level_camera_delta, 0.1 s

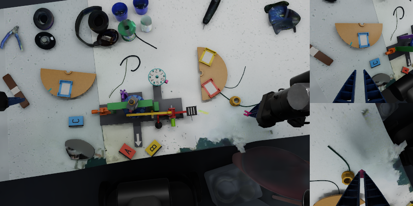R 355 789 94, -15 99 -4, -39 -9 -92, 7. L -438 682 126, 34 91 24, 94 -30 -18, 15. Camera 859, 0 99 17, 100 0 0

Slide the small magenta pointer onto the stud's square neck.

R408493540497501505493 L500500500500500500499
